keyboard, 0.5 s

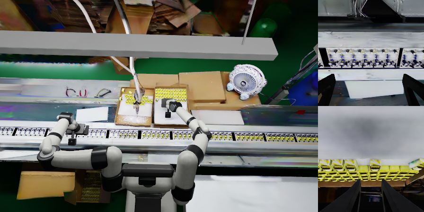R 94 1233 719, 2 79 62, -100 0 2, 28. L -497 1169 430, -1 100 0, -100 -1 2, 89. Camera 1288, 2 88 48, 100 -2 0

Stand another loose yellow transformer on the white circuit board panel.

R> d3 f18 w31
